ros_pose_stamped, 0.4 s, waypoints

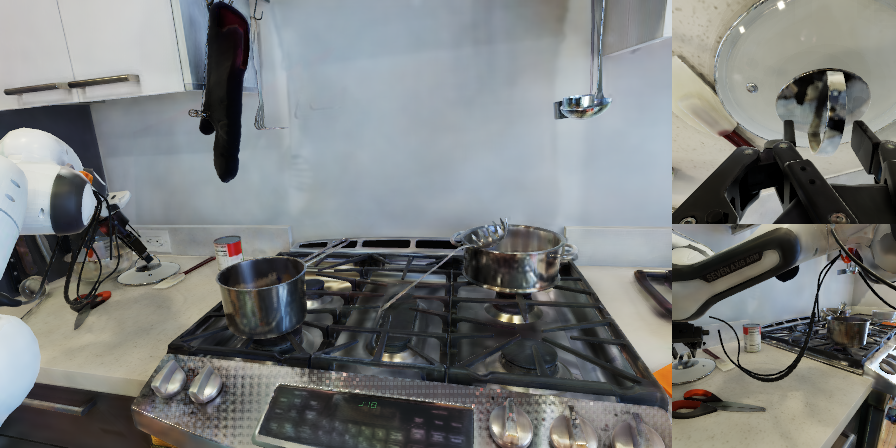R 620 -562 60, -9 -47 -88, 98 -19 0, 46. Camera -563 1 428, 61 -75 -26, -79 -61 -8
pose: {position: {x: 0.6197, y: -0.5619, z: 0.0605}, orientation: {x: 0.747, y: 0.617, z: -0.193, w: 0.157}}
gripper: {position: 0.0463}

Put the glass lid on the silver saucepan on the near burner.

pose: {position: {x: 0.6222, y: -0.5627, z: 0.0575}, orientation: {x: 0.745, y: 0.625, z: -0.178, w: 0.150}}
gripper: {position: 0.0459}
